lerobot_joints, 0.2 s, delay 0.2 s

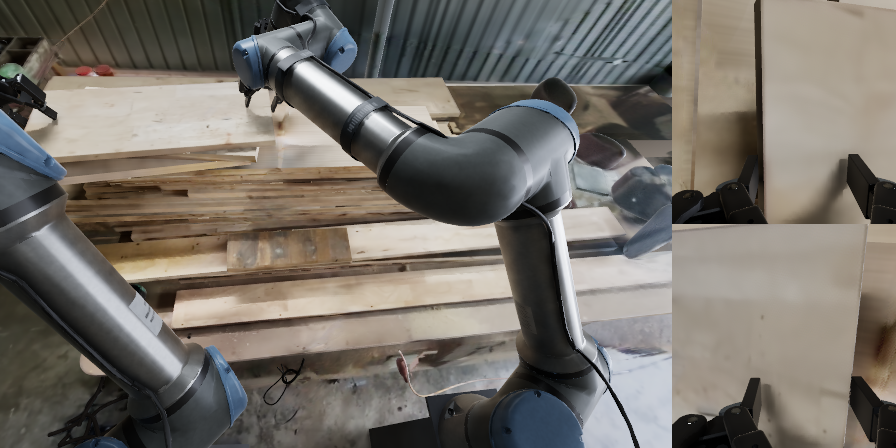R joints -56 -134 -49 -70 104 26, 749 116 330, 10 36 -93, 18 -92 -34, 62. L joints -49 -127 -57 -90 69 35, 699 609 320, 18 -32 -93, 8 -94 34, 62. Camera 25 43 849, 55 -13 -82, -10 -99 9
{"right_j1.pos": -56.2, "right_j2.pos": -134.4, "right_j3.pos": -48.7, "right_j4.pos": -70.1, "right_j5.pos": 104.1, "right_j6.pos": 25.9, "right_grip.pos": 70, "left_j1.pos": -49.1, "left_j2.pos": -127.3, "left_j3.pos": -56.5, "left_j4.pos": -90.5, "left_j5.pos": 68.7, "left_j6.pos": 34.6, "left_grip.pos": 71}

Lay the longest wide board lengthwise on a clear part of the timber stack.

{"right_j1.pos": -55.7, "right_j2.pos": -134.3, "right_j3.pos": -47.8, "right_j4.pos": -70.9, "right_j5.pos": 104.2, "right_j6.pos": 26.1, "right_grip.pos": 70, "left_j1.pos": -49.6, "left_j2.pos": -126.8, "left_j3.pos": -56.2, "left_j4.pos": -91.1, "left_j5.pos": 68.5, "left_j6.pos": 34.3, "left_grip.pos": 70}
